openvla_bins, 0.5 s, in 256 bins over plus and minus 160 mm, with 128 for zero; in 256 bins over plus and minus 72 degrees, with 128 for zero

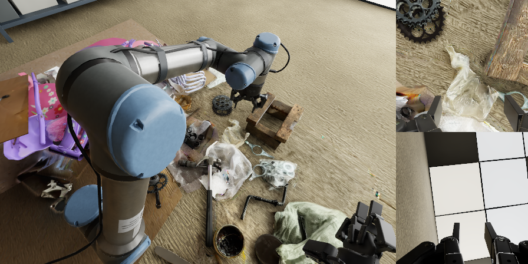R 403 178 432, 53 -77 37, 1 -42 -91, 31. L 203 -104 805, -1 52 85, 95 28 -16, 72. Camera 779, 1 -56 -83

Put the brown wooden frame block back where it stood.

128 128 128 128 128 128 87 206 87 165 124 141 149 210
